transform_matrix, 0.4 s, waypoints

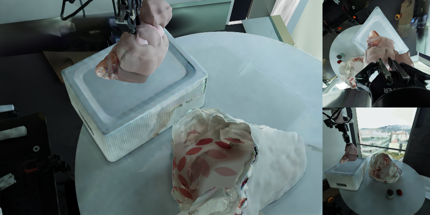R 513 265 353, 7 -4 -100, 43 90 0, 30. Camera 435 -264 890, 13 48 -86, 96 -26 0
matrix: -0.900 0.429 0.071 0.513 0.428 0.903 -0.036 0.265 -0.080 -0.002 -0.997 0.353; gripper: 0.030

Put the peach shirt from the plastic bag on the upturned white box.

matrix: -0.883 0.450 0.129 0.509 0.445 0.893 -0.068 0.287 -0.146 -0.002 -0.989 0.288; gripper: 0.000
